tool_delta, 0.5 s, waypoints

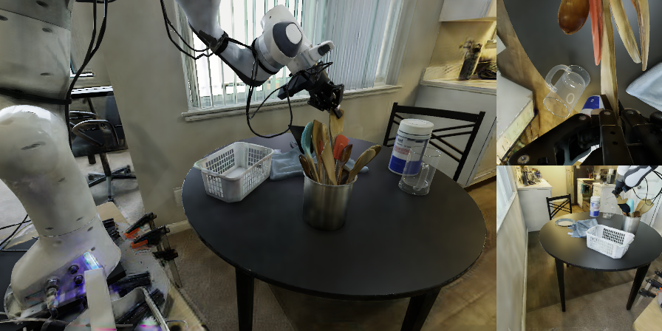R 271 203 737, 61 79 -7, -50 45 74, 4. Camera 492, -1 45 89, 100 2 0

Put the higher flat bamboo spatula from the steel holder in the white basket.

R351499365498496501496
